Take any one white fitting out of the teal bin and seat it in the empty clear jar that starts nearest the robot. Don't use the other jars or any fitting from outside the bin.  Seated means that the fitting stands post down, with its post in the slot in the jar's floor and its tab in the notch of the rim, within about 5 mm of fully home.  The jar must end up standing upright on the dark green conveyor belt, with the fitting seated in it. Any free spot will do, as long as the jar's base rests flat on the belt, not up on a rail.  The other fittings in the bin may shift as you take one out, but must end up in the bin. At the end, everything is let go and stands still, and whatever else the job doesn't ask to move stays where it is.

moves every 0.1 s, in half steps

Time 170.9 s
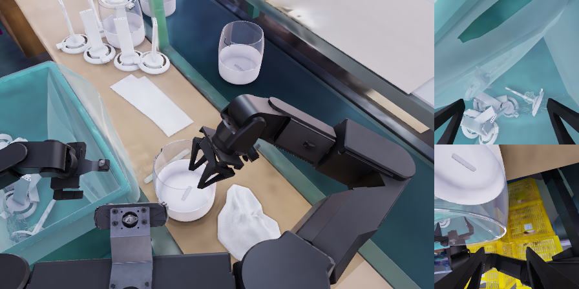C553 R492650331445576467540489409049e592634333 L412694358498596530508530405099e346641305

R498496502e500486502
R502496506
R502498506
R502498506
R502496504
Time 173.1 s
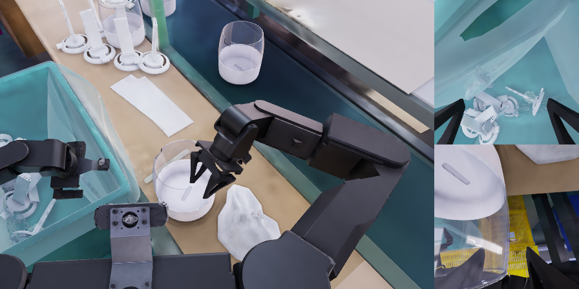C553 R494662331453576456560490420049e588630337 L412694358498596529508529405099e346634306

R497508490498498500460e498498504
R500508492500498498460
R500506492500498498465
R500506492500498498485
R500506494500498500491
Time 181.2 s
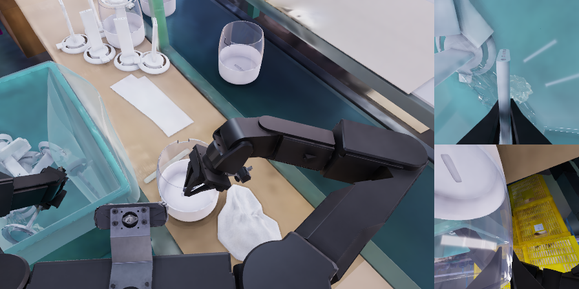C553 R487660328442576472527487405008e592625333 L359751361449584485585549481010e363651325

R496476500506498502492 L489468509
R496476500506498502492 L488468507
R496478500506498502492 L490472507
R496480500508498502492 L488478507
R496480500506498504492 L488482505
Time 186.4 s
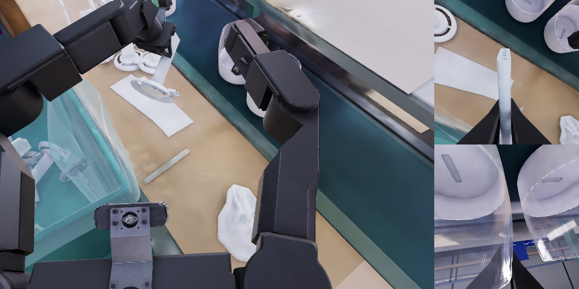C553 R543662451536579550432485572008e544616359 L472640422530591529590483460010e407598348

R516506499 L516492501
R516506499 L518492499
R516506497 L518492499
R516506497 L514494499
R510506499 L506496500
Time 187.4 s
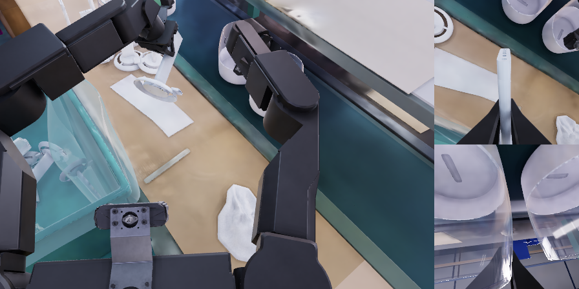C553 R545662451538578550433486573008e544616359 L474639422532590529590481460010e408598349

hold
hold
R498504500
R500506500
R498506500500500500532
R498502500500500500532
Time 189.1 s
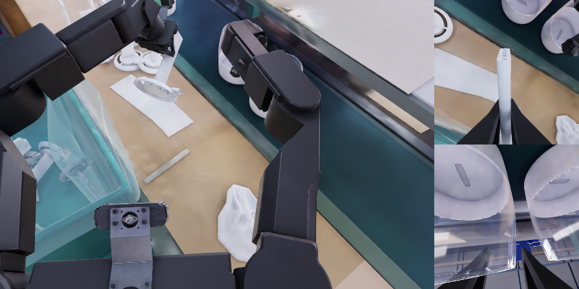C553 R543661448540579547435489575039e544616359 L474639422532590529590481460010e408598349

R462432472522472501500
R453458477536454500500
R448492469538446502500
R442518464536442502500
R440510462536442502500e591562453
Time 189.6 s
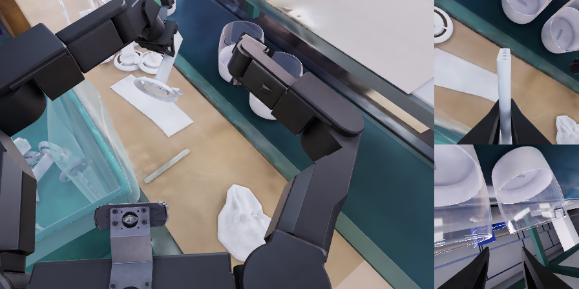C553 R531652443516557581412471538039e569625350 L474639422532590529590481460010e408598349

R450494463538448500500e583546449
R460490462538450498500
R460502462536450500500
R464508462536452498500
R470502464536454498500
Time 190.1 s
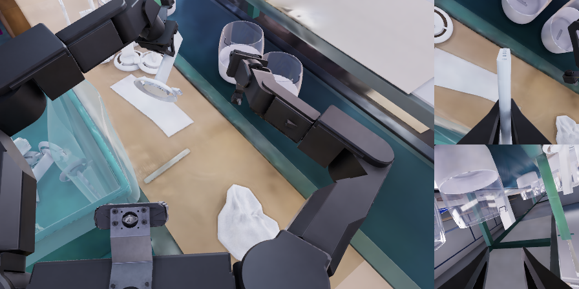C553 R518649436472523593407468481039e585635339 L474639422532590529590481460010e408598349

R470500458534454496500
R473500454535454492500
R472500440531454486500
R474504432527458480500
R475498416526458473500
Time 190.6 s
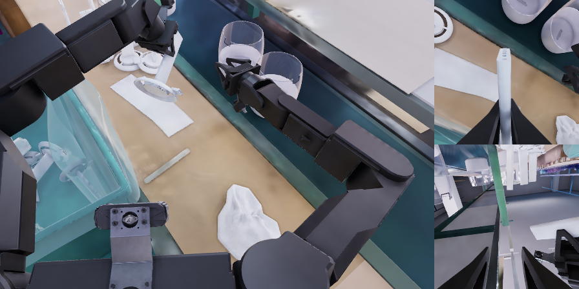C553 R506646422434502575425492435039e592636332 L474639422532590529590481460010e408598349

R468488402526458469500
R463470388528458466500
R459454379528456464500
R455456379526458463500
R455464385526460465500
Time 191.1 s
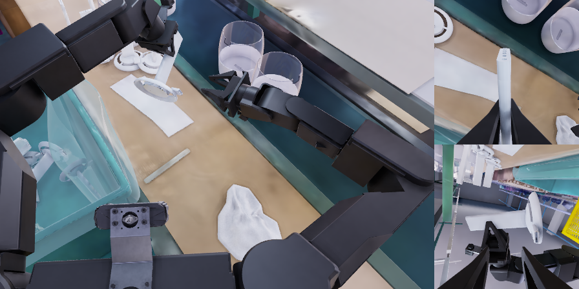C553 R495642395413514547458529414039e598629326 L474639422532590529590481460010e408598349

R446478431517474479500
R447488481508490492500
R454500497504494496500
R466498500e478488525
R492494506e494484508
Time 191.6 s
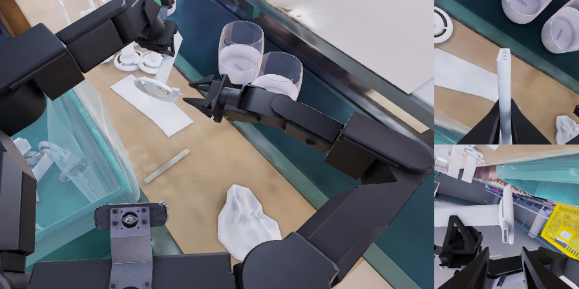C553 R485642389410519539469536412039e594626330 L474639422532590529590481460010e408598349

R502492504
R502492502
R502494504
R502492504
R502492504
R502494502
hold
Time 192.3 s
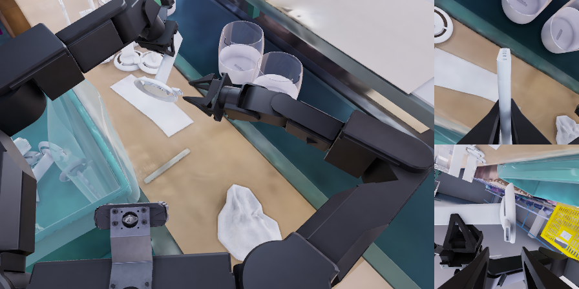C553 R485641389410519540469537412039e594625331 L474639422532590529590481460010e408598349

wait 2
R492512504502500498500
R484526507502500494500
R467532508500498494493
R459530512498500496493
R467522510498500498492
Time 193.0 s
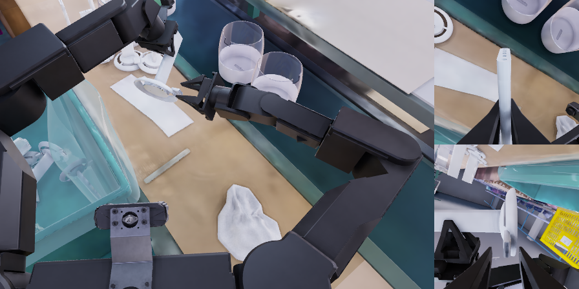C553 R479644392411520541470540414031e590625335 L474639422532590529590481460010e408598349

R480518507
R494516506e492494508
R498516502e496494504
R498510498
hold
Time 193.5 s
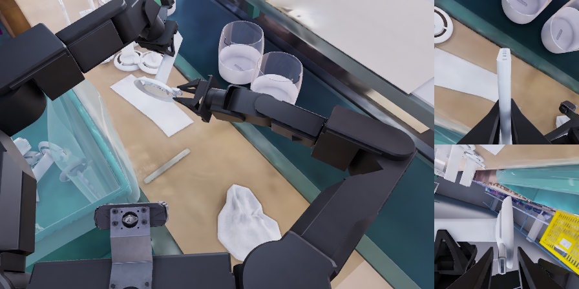C553 R478647393411521541470540413029e588625337 L474639422532590529590481460010e408598349

R498496498
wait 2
R498498498502498502500
R498500496502496502500
R500504498500498502471
R502504502500500500471
R502506500500498500483
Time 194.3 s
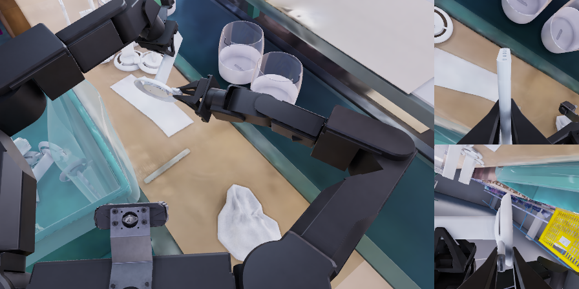C553 R477646392410520539471540413017e588625337 L474639422532590529590481460010e408598349

R502504502500498500484
R502504502500500500484
hold
hold
L500502500500500500536
L500502500500500500536
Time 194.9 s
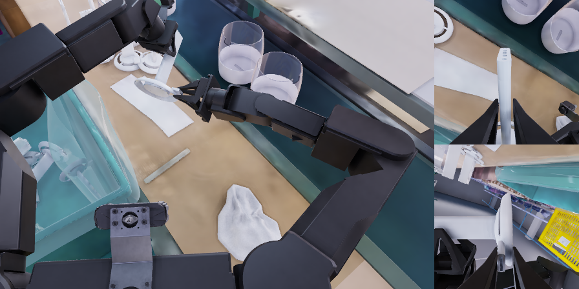C553 R478646393410520539471540413017e588625337 L474639422532590529590481461027e408598349

L500500500500500500528
L500502500500500500508
hold
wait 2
L488474491
L479446483
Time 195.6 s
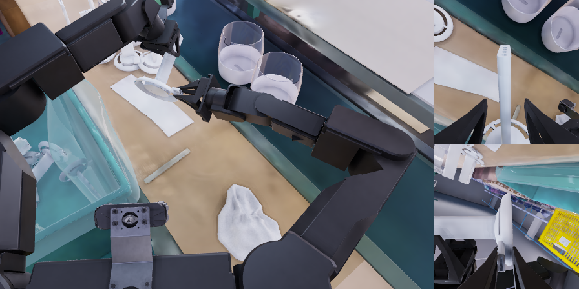C553 R478646393410520539471540413017e588625337 L473637421531591528590481461044e408596348

R508496500498502504490 L473422480
R516494503494504508490e509488490 L465420480e472446470
R538488508485508517490e523492477 L473450484e481458477
R565484514481514523490 L476474493504500506500
R585466523478520531490 L484502493
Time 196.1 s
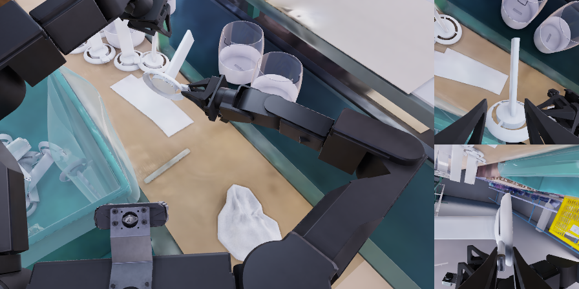C553 R485643394410512542461524411017e592625333 L470621418533590530590481461044e405587343

R589468523474520535490 L486512495
R591474523472518534490 L486512497
R595474528472520534490 L486512499
R598472534474522535490 L486512499
R598472532474522535490 L490508499e498492496
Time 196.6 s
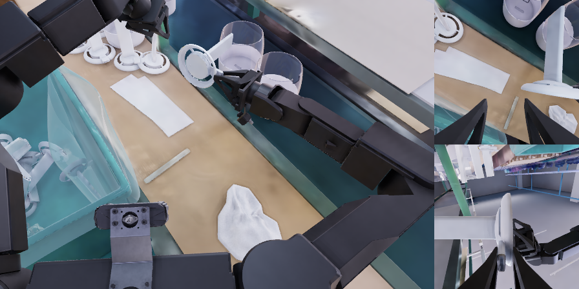C553 R505636400416496555446484417017e601626322 L469623418532590529590480461044e404587343

R598474532474522535490 L496506498e500492496
R598472530474520535490 L496498500
R589476527478518531490 L500492502
R581478525482516527490 L500494502
R557486517487512519490 L498496502
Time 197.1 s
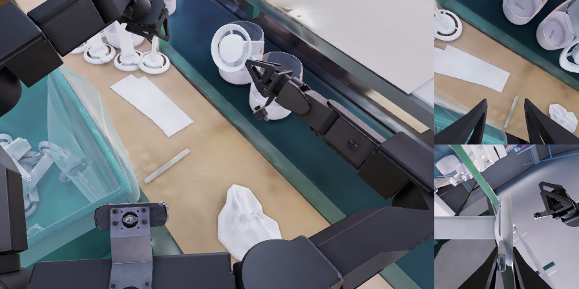C553 R524630406427487567445452431017e606626314 L468623417532590529590481461044e404586343

R541490512493510510490
R522494505496504506490
R516496501
R514498501
R514498501
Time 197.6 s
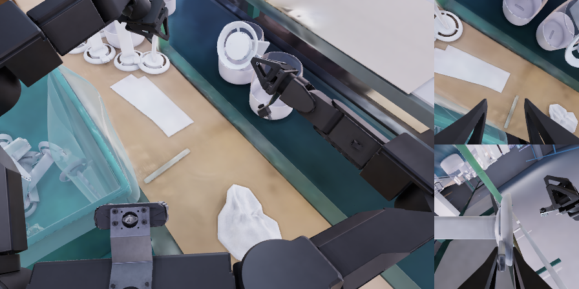C553 R526630407429487569445449434017e606626313 L468623417532590529590481461044e404586343

R514498501
R514498501
R510498503
R504498500
hold
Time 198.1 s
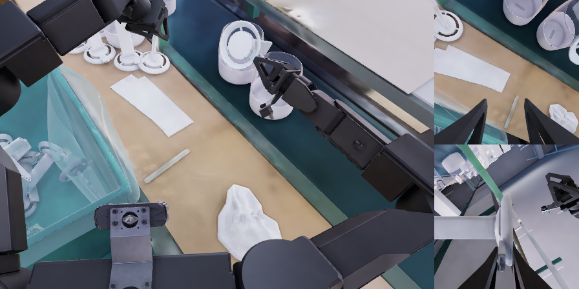C553 R528629408430486570445449434017e607626312 L468623417531590529590481461044e404586343

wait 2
R514508507492500508490
R527516514485500513490
R554532529477502519490
R572540538468504526490
R580546543467506524490
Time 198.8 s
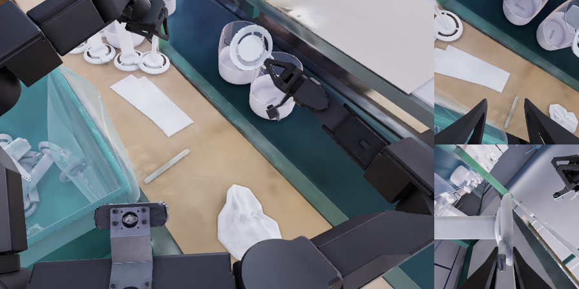C553 R537635412431488571458426447017e607628312 L468623417531590529590481461044e404586342

R578544541469504524490
R570538536470504526490
R562536536468504526490
R544530529471502524490
R537522524473502522490
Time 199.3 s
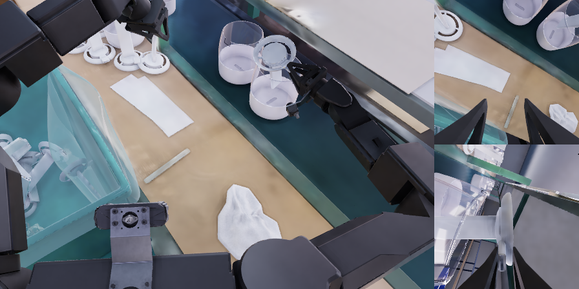C553 R554644419435493575479406473017e607630312 L468623417531590529590481461044e404586342

R523520519472498524490
R519520517472498524490
R511524513483498515490
R506524508493498510490
R498522506498498508490
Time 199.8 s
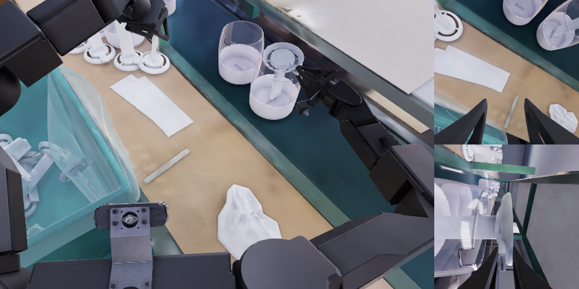C553 R560649421435496576494401489017e607631312 L468623417531590529590481461044e404586342

R494516506
R490506505
R488502505
R486500503
R486502503
R486500503
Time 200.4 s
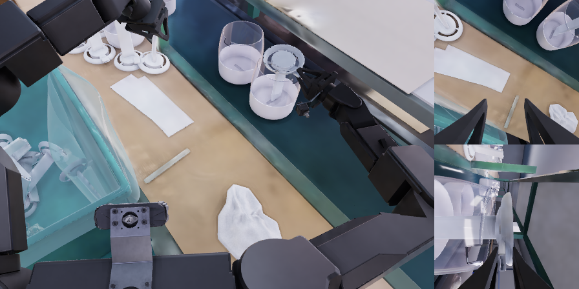C553 R561650421435495576494401489017e607632312 L468623417531590529590481461044e404586342

R486502503
R488500503
R494500502
hold
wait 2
R502504498500502500490
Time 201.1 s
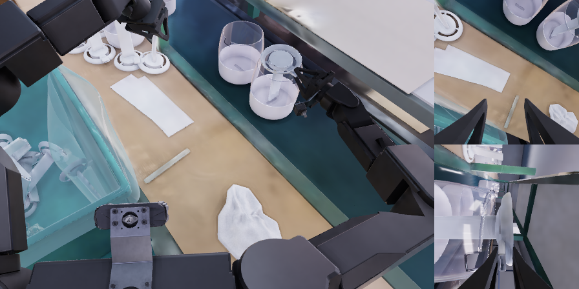C553 R559650422435495576495401489017e606633313 L468623417531590529590481461044e404586342

R502510494
R503514490
R503512490
R502510494500502500490
R502514494
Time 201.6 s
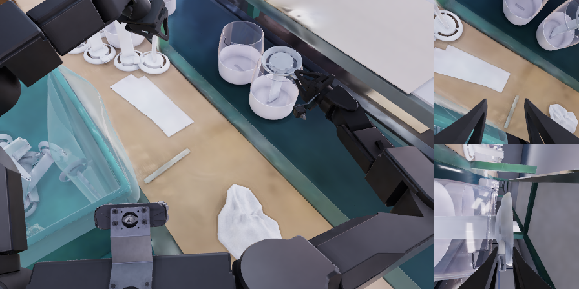C553 R560652422436494577496401488017e606633313 L468623417531590529590481461044e404586342

R500514494
R500512496500498500490
R500508496504498502490
R502512498504500504490
R500514500
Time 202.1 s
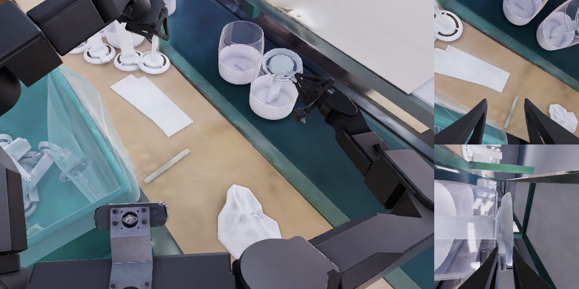C553 R560654421436491576498401486017e606635313 L468623417531590529590481461044e404586342

R498504500498500502490
R496500498494500502490
R496498498492500506490
R498496496492498506490
R496502496494496504490
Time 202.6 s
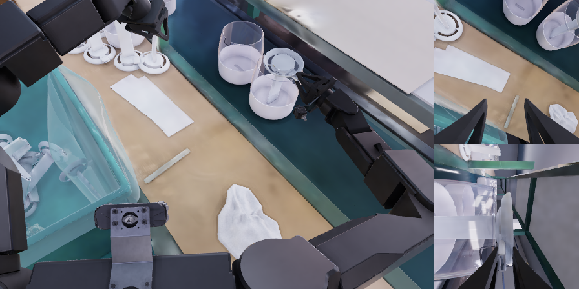C553 R561654422437492577502400491017e606635313 L468623417531590529590481461044e404586342

R498504498496498504490
R504504502496500502490
R504506504
R500506506
R497508510496498496490
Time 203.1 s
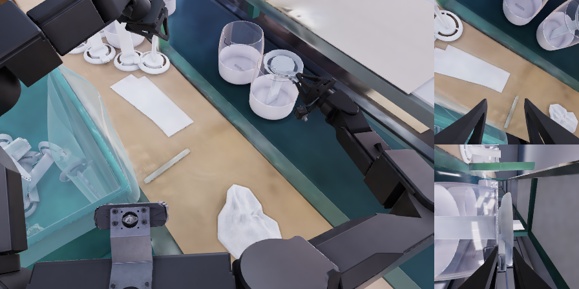C553 R561655422436492577504400493017e606635313 L468623417531590529590481461044e404586342

R497508512494500498490
R499506512494500498490
R501506510494500500490
R503502510496500502490
R500494504500500498490
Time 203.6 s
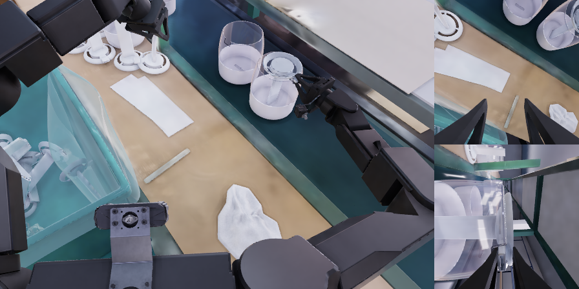C553 R562657424436496577504400498017e605635314 L468623417531590529590481461044e404586342

R494494502504500494490
R494492500
R492492500
R492494500
R492492500
R492492500
R492492500
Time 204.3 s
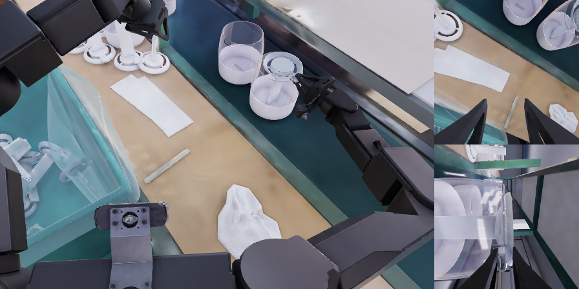C553 R562657424437496577503400498017e605635315 L468623417531590529590481461044e404586342

R494492500
R496494500
R498496500
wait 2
R500498500500500500514
R500502500500500500505
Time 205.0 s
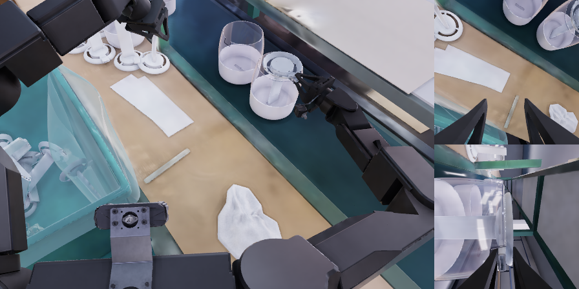C553 R562657424437496577502400497020e605635315 L468623417531590529590481461044e404586342

hold
R500506500
R502508496
R506510492
R513510485
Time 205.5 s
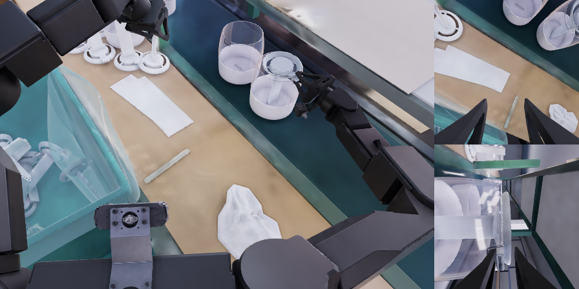C553 R562656424436496577502400496022e605635314 L468623417531590529590481461044e404586342

R519514477
R528514468
R536520462
R536518462494502500506
R530516466496502502506
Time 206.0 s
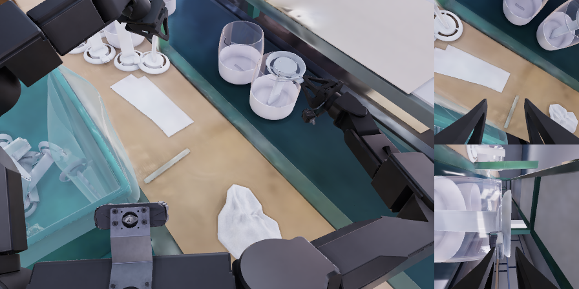C553 R567656419436495577502400495025e608633310 L468623417531590529590481461044e404586342

R526514469
R520520473494500500500
R513516481
R513512483496500500523
R513510483496500502523
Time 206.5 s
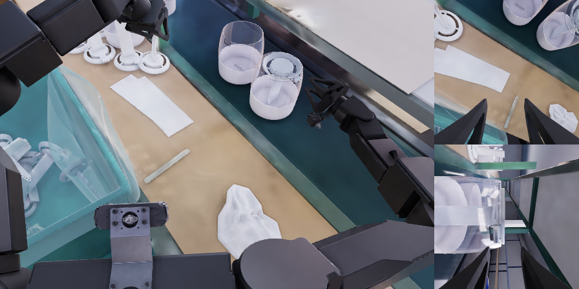C553 R569655415436495577502400495042e609632306 L468623417531590529590481461044e404586342

R517510481496500502513
R519510481
R517510481
R513510485
R509514488
